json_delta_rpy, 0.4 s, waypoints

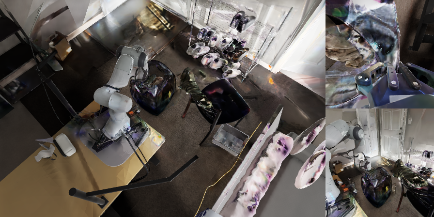R 464 198 -228, -11 -1 -99, -99 -7 11, 5. Camera -357 -661 1504, 38 29 -88, 61 -79 1

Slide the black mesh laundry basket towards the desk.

{"arm": {"position": {"x": -118.4, "y": 116.3, "z": 29.9}, "rotation": {"roll": -0.4, "pitch": 3.1, "yaw": 0.3}, "grip": 0.00}}
